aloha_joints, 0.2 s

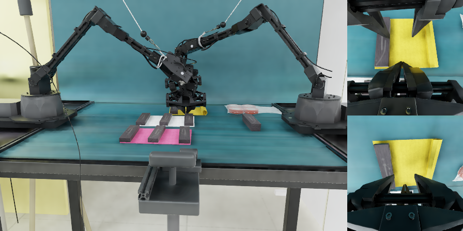R joints -29 39 -21 0 76 60, 239 -25 46, -4 -8 -100, 3 -100 8, 49. L joints 3 44 -10 52 64 -117, 174 -31 15, 71 1 -70, 3 -100 2, 0. Camera -936 -62 265, 97 7 -23, 7 -100 0
[0.051, 0.763, -0.170, 0.913, 1.121, -2.038, 0.00, -0.497, 0.689, -0.366, -0.003, 1.329, 1.041, 0.73]

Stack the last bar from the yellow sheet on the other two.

[0.056, 0.773, -0.172, 0.900, 1.127, -2.027, 0.00, -0.455, 0.790, -0.618, -0.001, 1.406, 1.065, 0.75]
